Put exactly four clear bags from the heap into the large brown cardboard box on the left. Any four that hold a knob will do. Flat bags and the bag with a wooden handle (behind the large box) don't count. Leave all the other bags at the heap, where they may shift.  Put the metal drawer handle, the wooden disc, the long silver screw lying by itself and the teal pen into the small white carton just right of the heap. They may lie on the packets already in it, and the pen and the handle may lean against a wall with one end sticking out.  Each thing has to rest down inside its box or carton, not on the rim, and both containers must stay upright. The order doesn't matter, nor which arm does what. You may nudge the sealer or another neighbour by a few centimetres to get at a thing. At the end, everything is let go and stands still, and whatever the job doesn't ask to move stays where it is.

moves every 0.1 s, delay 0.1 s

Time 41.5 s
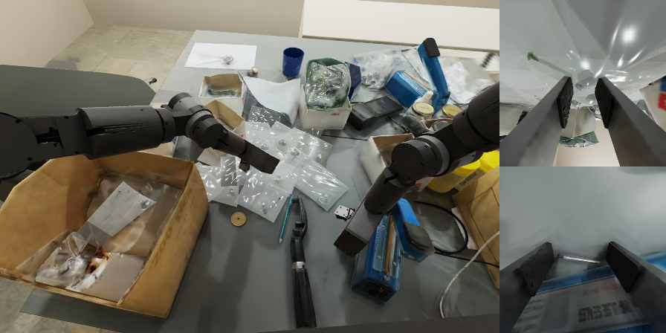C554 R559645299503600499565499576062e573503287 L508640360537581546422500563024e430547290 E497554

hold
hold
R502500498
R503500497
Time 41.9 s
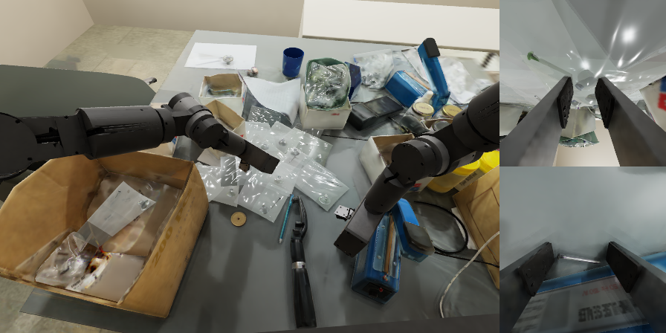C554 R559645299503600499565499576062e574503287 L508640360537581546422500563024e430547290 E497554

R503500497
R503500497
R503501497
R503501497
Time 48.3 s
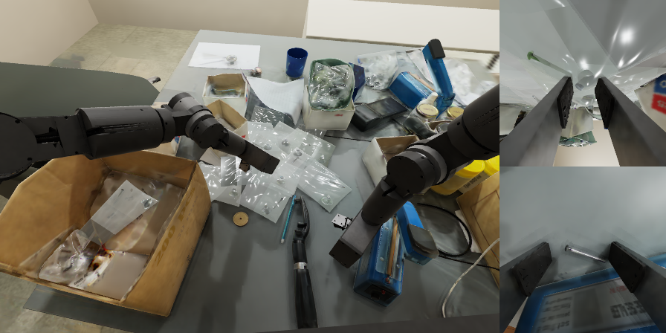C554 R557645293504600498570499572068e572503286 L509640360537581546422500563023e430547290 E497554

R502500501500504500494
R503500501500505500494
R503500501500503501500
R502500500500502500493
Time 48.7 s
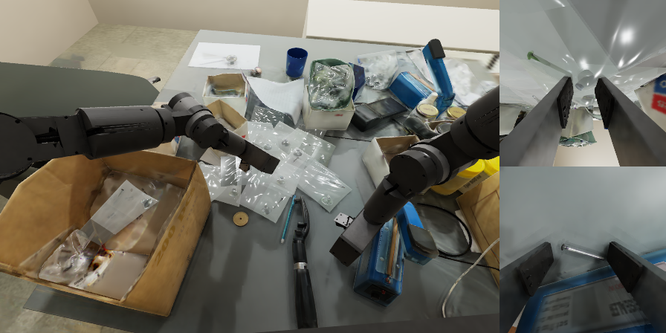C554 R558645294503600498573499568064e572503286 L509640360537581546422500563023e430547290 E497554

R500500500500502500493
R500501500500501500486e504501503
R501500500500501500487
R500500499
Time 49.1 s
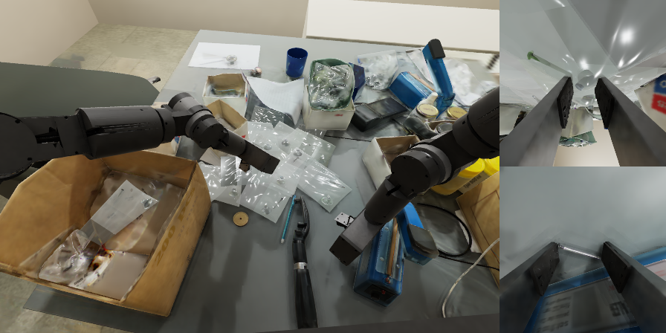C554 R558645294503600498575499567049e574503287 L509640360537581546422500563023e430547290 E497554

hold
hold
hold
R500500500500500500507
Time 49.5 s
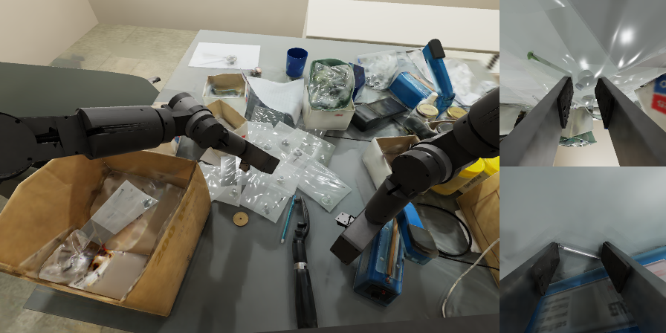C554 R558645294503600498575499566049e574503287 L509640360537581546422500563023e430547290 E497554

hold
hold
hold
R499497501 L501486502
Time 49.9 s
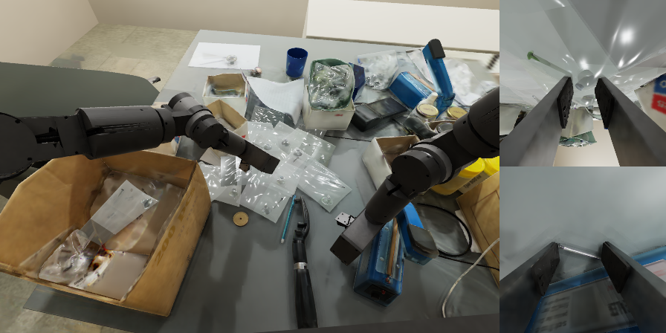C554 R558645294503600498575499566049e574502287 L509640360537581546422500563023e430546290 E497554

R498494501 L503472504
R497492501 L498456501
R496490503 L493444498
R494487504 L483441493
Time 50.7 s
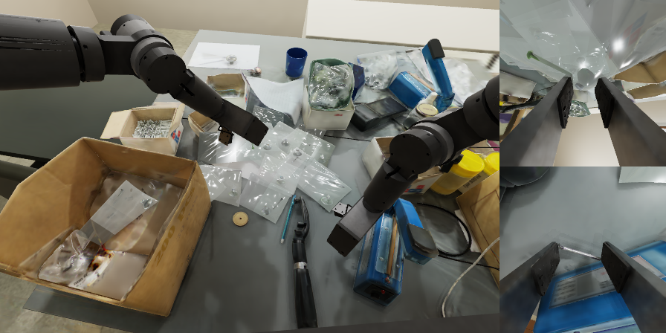C554 R555636296503600497575499567049e574497282 L497604353536582545422500563023e415518285 E497554

R499498501 L467452481
L464463480501493500490
L464473480501485500490
L465484480501480500490
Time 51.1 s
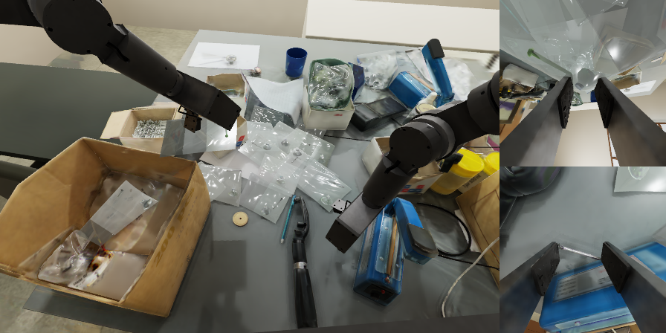C554 R554635297503600498575499567049e575496280 L483587345533581548417501556023e403502275 E497554

Re505501503 L465490482501476500490e512468461
Re505501504 L464495480501475501490
L463500478500475501490
L462501478500475501490
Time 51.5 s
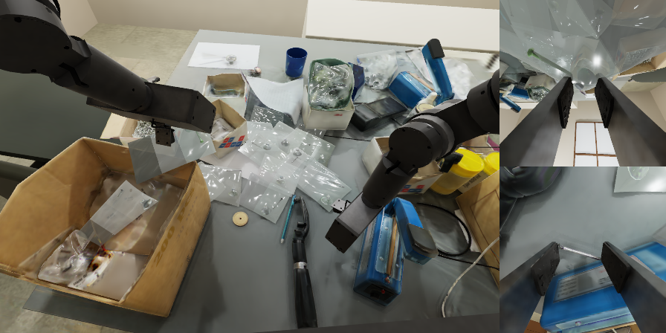C554 R554635297503600498575499566049e575496281 L467584336513581557402501521023e408489258 E497554

L462501478501475501490
L461501478501474501490
L461502478500474500490
L462503477500475500490
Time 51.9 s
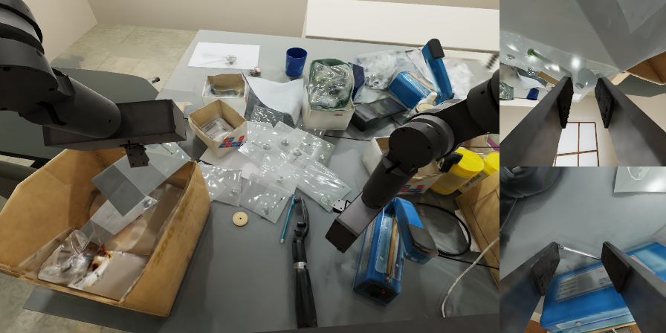C554 R554635297503600498575499566049e576496281 L449585326489581557402500481023e417483244 E497554

L462503477500475501490
L463502478500475501490
L464503478500476500490e503500497
L474502484500482500490e496500504
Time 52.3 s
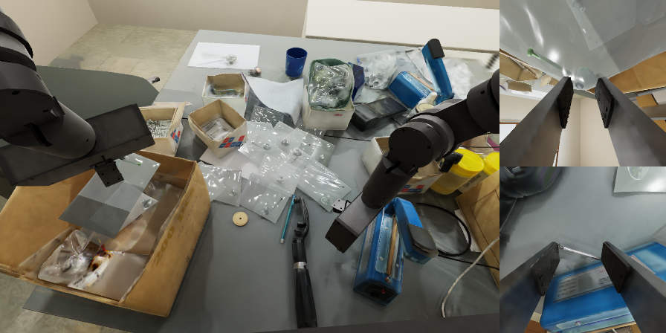C554 R554635297503600498575499566049e576496281 L432586316467581549417500445023e423483237 E497554

L483501490500489501490
L491501494500494500490
hold
hold
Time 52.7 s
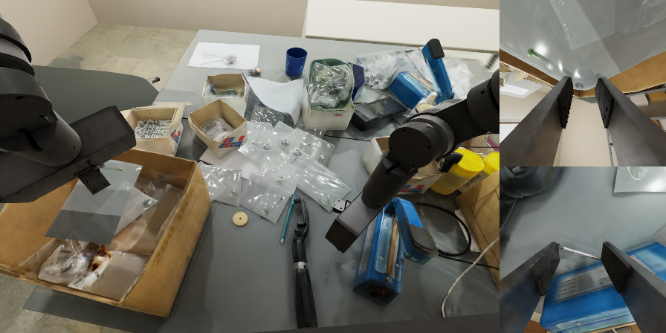C554 R554635297503600498575499566049e576496281 L426587312460581543426499433023e423483237 E497554

hold
R504486506500498500500 L500506500
R509472511500495500500 L501512500
R522474529500486501500 L501520500
R535479545500478501500 L500525500e504507520
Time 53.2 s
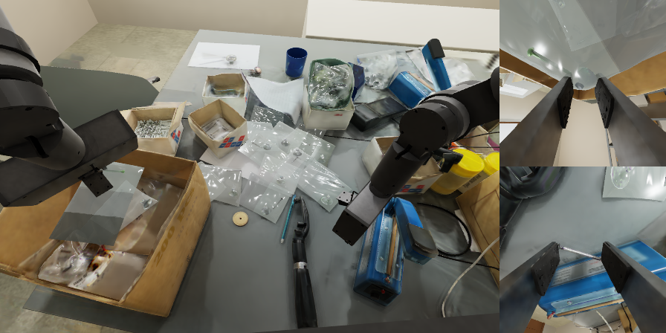C554 R557627301503600498569500572049e582494279 L426590312460581543426500432023e425484239 E497554

R539482549500478502500 L500530500e504509524
R539484548500478502500 L500534500
R540487549501478501500 L500531500
R540490550501478501500 L500526500
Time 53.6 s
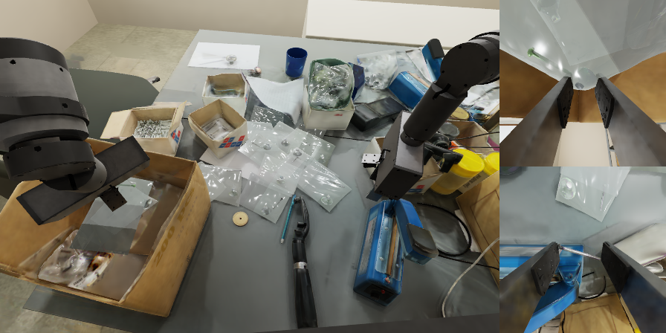C554 R574619323502600499539500592049e602496283 L426603312460581543426500432023e429488247 E497554

R541495549500479501500 L500519500e500509520
R540498549500478502500 L500514500e493507521
R532500538499483501500 L501512500
R524502528499488501500 L500511499
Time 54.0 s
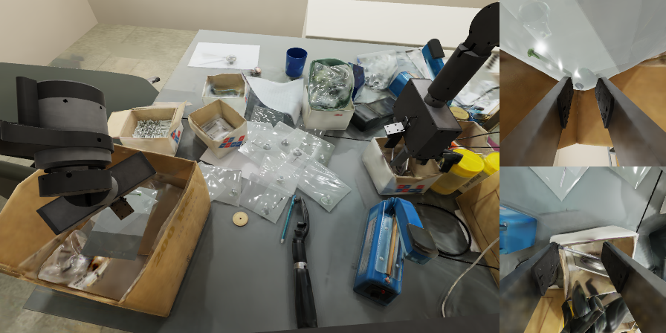C554 R591617344500600501505499600049e613505289 L426611312460581543426500432023e431491253 E497554

R512501515500493501500 L500506500500501500518
R502501502 L500501500500501501518e494502508
L500500500500500500508e493501507
hold
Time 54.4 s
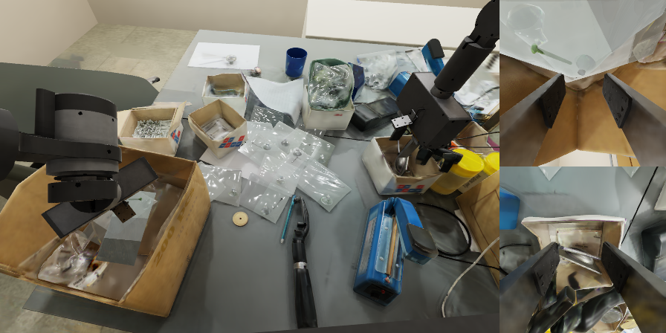C554 R596618350500600500497500600049e616510292 L426613312460580544426499433042e431493255 E497554

hold
hold
hold
hold
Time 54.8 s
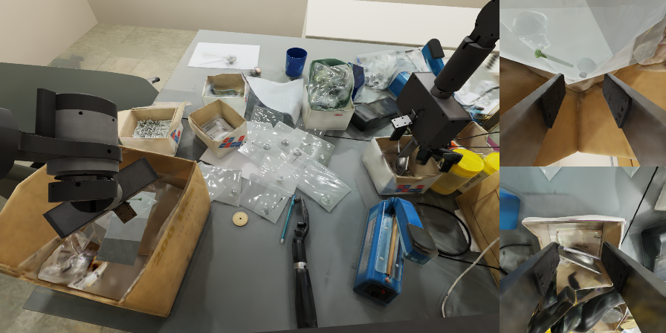C554 R596618349500600500497500600049e616510293 L426614312460581543426499433042e430492255 E497554

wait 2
R500514500 L500485500
R500529500501501499500 L500469500
R501536500 L503452501
R501538500 L505439502e460483487
R500529499 L517451506498507501507e469492497
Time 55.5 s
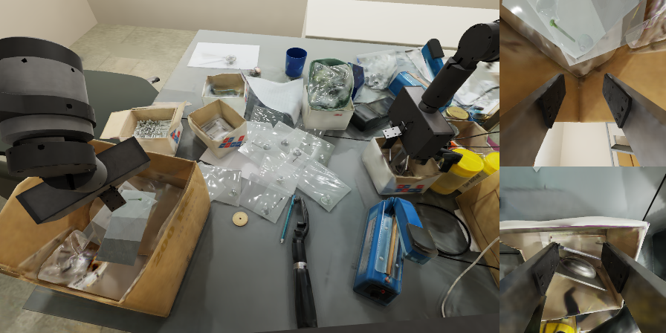C554 R595629350500600501498499600049e615514296 L427598312460581543426498433042e421488252 E497554

R500520499 L528467509496516503507
R500510500 L536482512495522504500
R500502500 L540493513493525504500
L543498513492526504500
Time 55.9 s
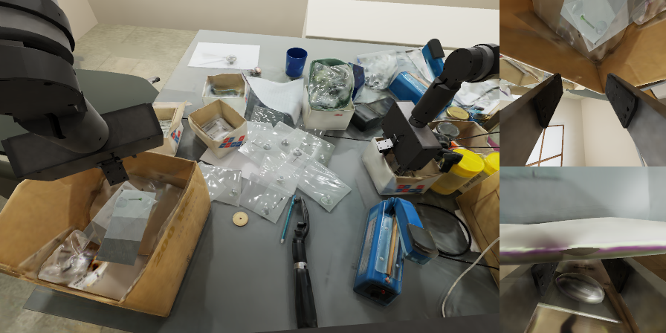C554 R595637349500600500497500600049e615519298 L440584317468582548411491456048e414486252 E497554

L545501514493526505500
L546501515493526505500
L546501515493525504500
L545502514493525504500
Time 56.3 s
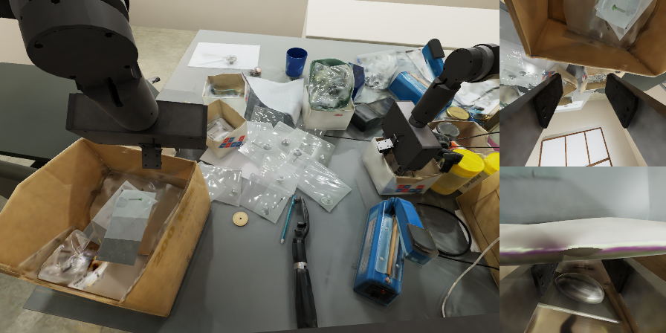C554 R595637349500600500497500600049e615519298 L460584324482586548402481497048e417492261 E497554

L545502514492526505500
L545503514492526505500
L544505513493526504500
L537509510493525504500
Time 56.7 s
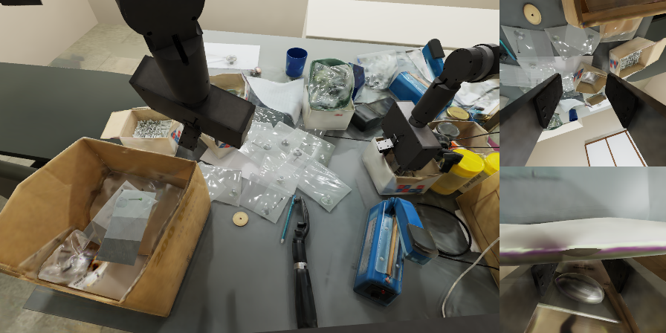C554 R595637349500600500497500600049e615519298 L480584330494590544411475539048e423502271 E497554

L532514509492525505500
L525520506492526505500
L519525504492526504500
L511531502492526505500
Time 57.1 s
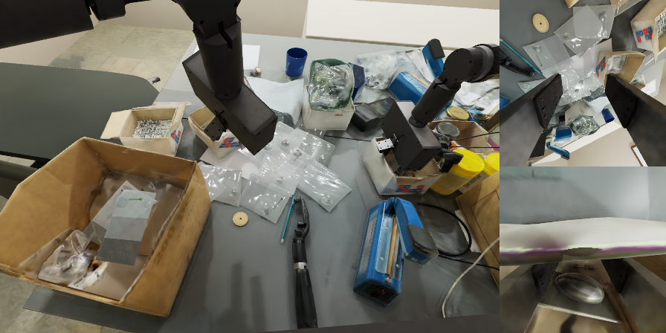C554 R595637349500600500497500600049e615519298 L493591334503594533437476574048e430515278 E497554

L506536499492525505500
L499541498492525505500
L493545497493526505500
L491547496493526504500
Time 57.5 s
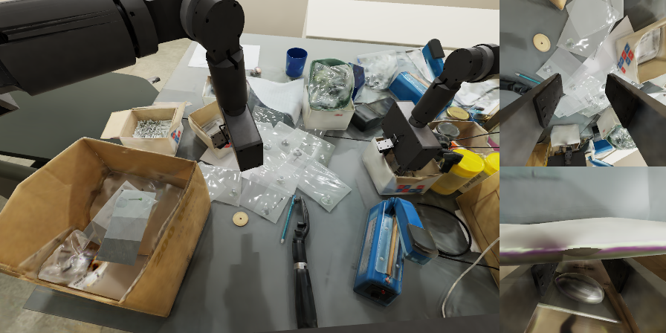C554 R595637349500600500497500600049e615519298 L495607333506598520475482595048e432527284 E497554

L490547496492525504500
L492544496493522504500
L493541495494519504500
L496536497496510502500
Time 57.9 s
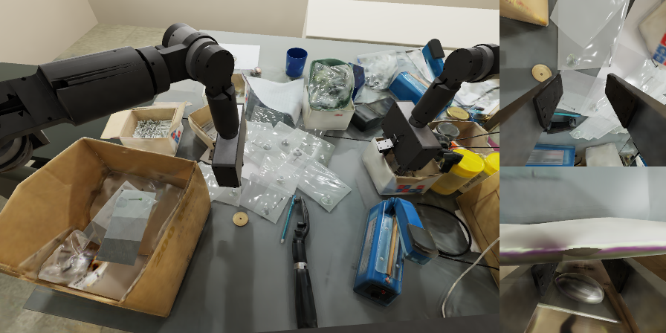C554 R595637349500600500497500600049e615519298 L491626332505600508512492599048e431540288 E497554

L499532498
R500500500500500500514 L499517499
R500500500500500500509 L500503500
hold
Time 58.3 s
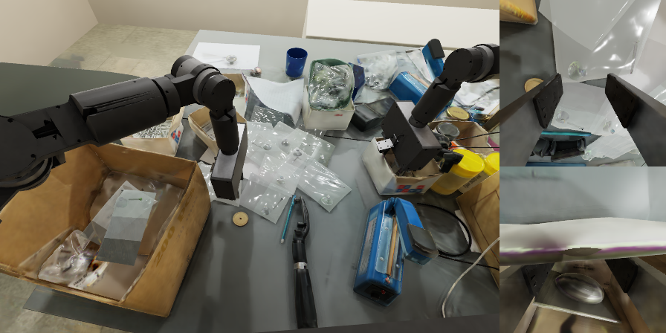C554 R595637349500600500497500600059e615519298 L490637331505600504517495598048e433548289 E497554

hold
hold
hold
hold
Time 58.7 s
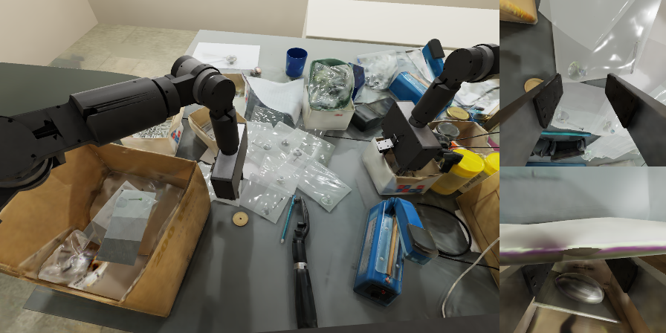C554 R595637349500600500497500600059e615519298 L490637331505600504517495598048e433548289 E497554

hold
hold
R500488500 L496505497
R500477500 L492510494
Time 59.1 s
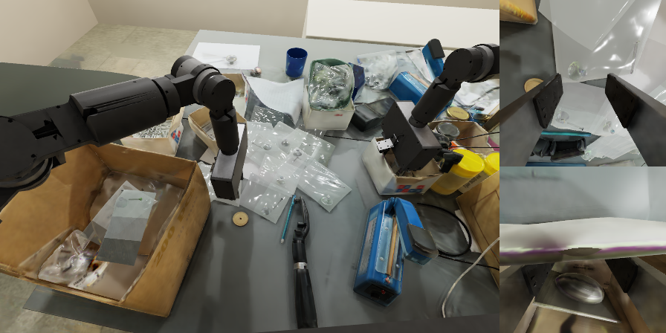C554 R595636349500600500497500600059e615518298 L490637330504600504518495598048e432548289 E497554

R500465500 L494513496
R500457500 L499515500
R500463501 L500512500
R500470501 L500508500
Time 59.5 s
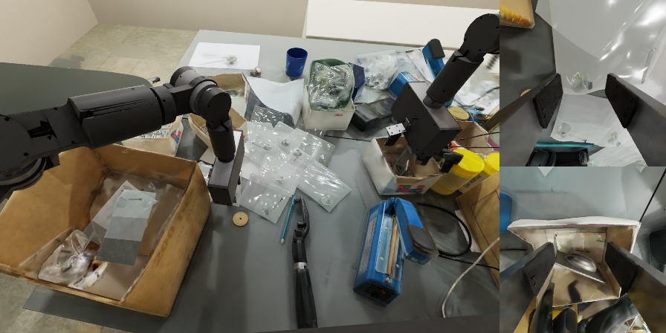C554 R595621349501600501497499600059e615511293 L488642330505600505517495598048e430548290 E497554

R500485500 L500504500501500500460
R500497500 L500501499501500500460
L500499500500500500476
L500500500500500500476
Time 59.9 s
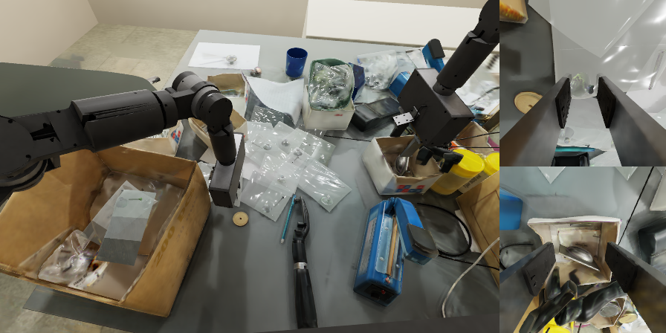C554 R595615349501600501497499600059e615508291 L488643330505600506517494598025e430549290 E497554

L500500500500500500476
hold
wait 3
R490502497 L502488501
R481503493500500501500 L504475502
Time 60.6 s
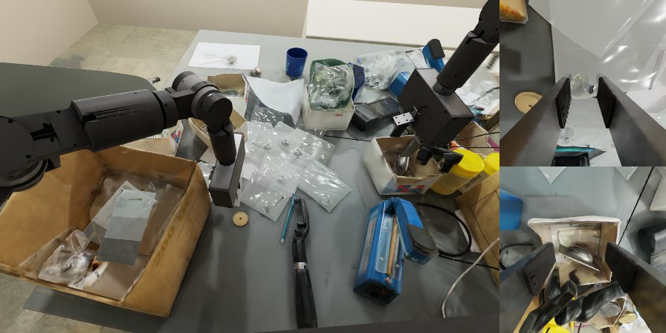C554 R595615349501600501498499600059e614508291 L488643330504600505517494598025e430548290 E497554

R464505487499501503500 L503459503500499500490
R450508483500502503500 L502448504500497500490
R444509481500501503500 L497444502500487500490
R443508481500501504500 L492444499500478500490
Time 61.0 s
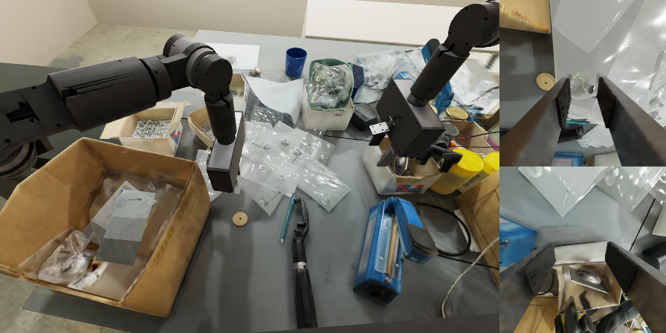C554 R578619343497600500500500600059e608507292 L489625331504600505511495599025e431540288 E497554

R442508480500501504500 L488443499501477500490
R442509479500501503500 L486443499501476500490
R441509479500501503500 L485446499500476500490
R441509480500501503500 L483450496500476500490
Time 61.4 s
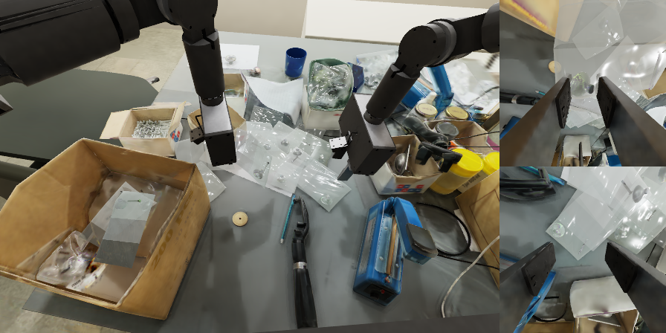C554 R552622335491600501502499600059e596506293 L483601331501600507475494597025e427526286 E497554

R442509480500501503500 L476461494500476500490
R442509479500501503500 L469469494500476500490
R442510479500501503500 L460481493500476500490
R441510479500501504500 L454491491500476500490
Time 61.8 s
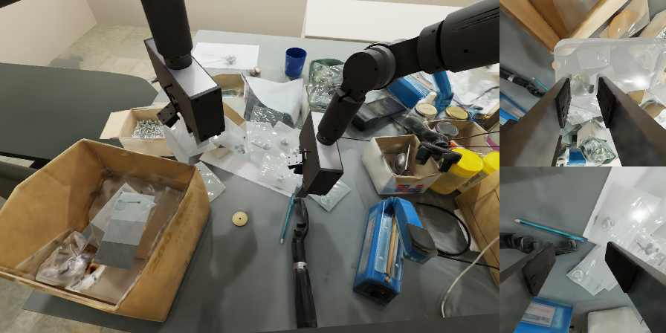C554 R526626325486599501505500600059e580507293 L471586328498600506440494580025e419516283 E497554

R441509479500501504500e458509492 L448498491500476500490
R442509478500501503500e457511490 L445504489501477500490e450480488
R446512480500501503500 L445505489500477500490e452483485
R451515482500501503500 L447505489500477500490
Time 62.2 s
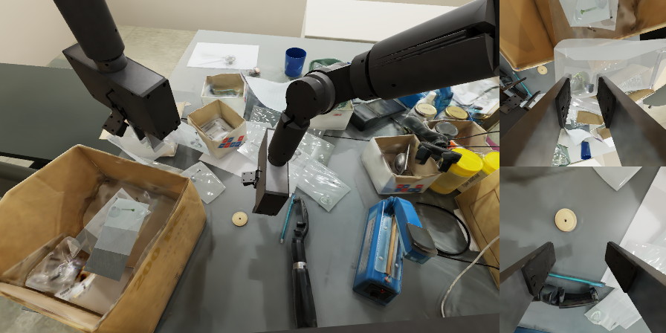C554 R501630317481598501507500600059e563512291 L449585324496600507415493552025e398507279 E497554

R471521488 L459504492500483500490
R490526495 L470502495500488500490
R498515499 L486501497500494500490
R499504499 L497499499
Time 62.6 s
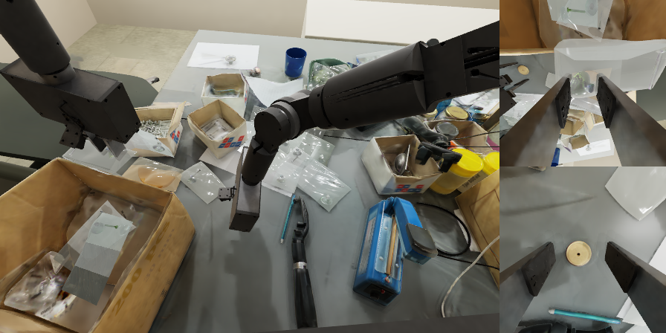C554 R490638312478598501508501600059e555519290 L433587321495600505405493532025e385504275 E497554

Re503503503
hold
hold
hold
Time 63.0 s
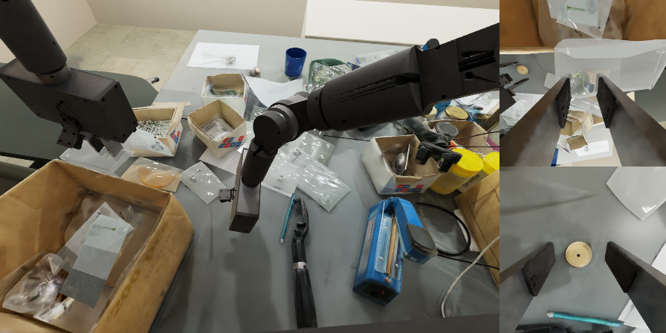C554 R490639313478598502508500600059e555521291 L433587321495600505405494531025e384505274 E497554

hold
hold
hold
hold
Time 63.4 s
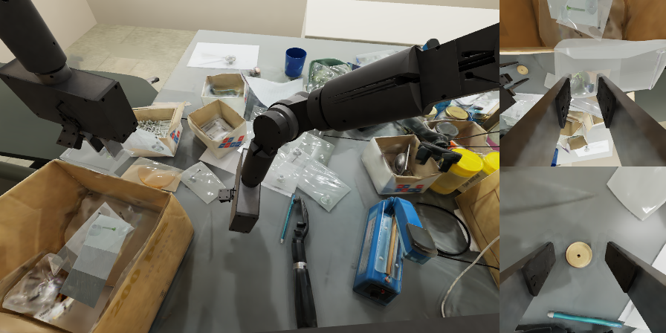C554 R490639313478598502508500600059e555521291 L433587320495600505405494531025e385505274 E497554

hold
hold
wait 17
L502494509
L503489517
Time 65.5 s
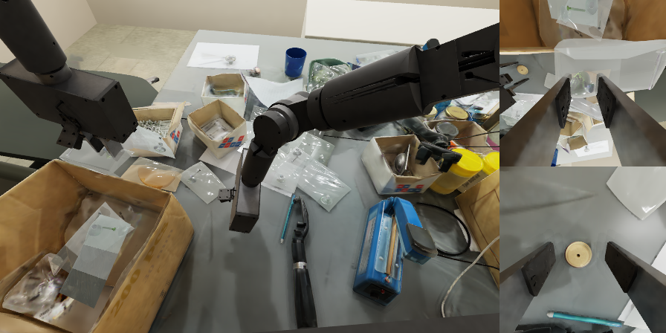C554 R490639313478598502508500600059e555521291 L433586321495600505405494531025e385505275 E497554

L503484517
L503481515
L499473505
L496465495
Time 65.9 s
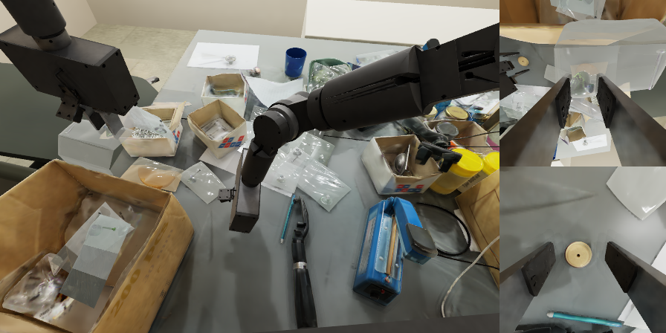C554 R490639313478598502508500600059e555521291 L434579327494600504405493531025e390504275 E497554

L490481479
L485498466
L483506464501500499490
L483511464
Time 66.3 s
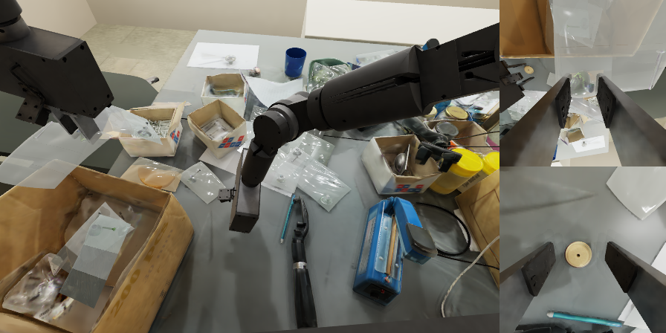C554 R490639313478598502508500600059e555521291 L429574316494600503405493530025e383500270 E497554

L486510469
L488508474
L494504487
hold
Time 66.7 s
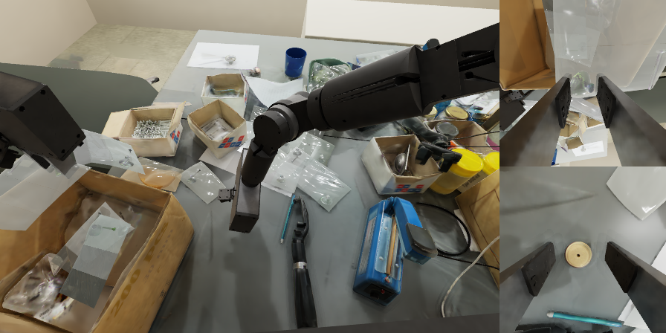C554 R490639313478598502508500600059e555521291 L423578304495600504405494530025e372500263 E497554

hold
hold
hold
hold
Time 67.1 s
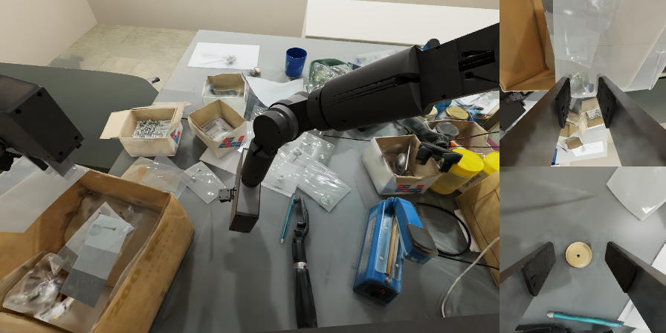C554 R490639313478598502508500600059e555521291 L423578304495600504405494530025e371500263 E497554

hold
hold
hold
R498508499 L500515500500500500507
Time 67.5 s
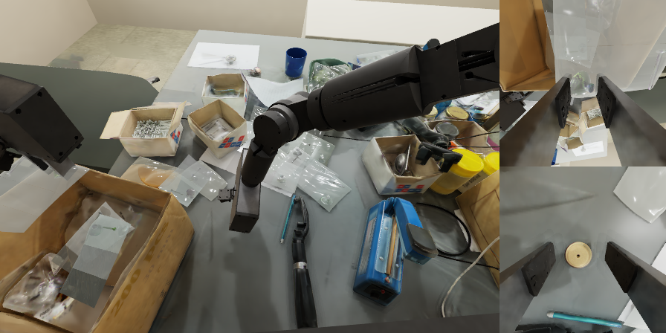C554 R490639313478598502508500600059e555521291 L423578304495600504405494530025e371501263 E497554

R496516497 L500529501
R498514497 L500546501
R499510499 L500560500
R500505500 L500557500
